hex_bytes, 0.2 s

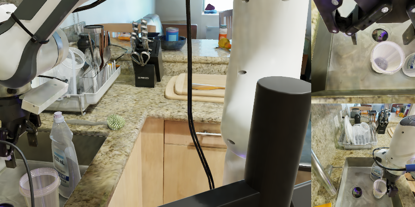R -316 391 603, -1 100 1, 17 -1 99, 89. Camera 644, 0 39 92, 100 0 0

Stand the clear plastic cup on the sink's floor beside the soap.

8008008007F980A80A001
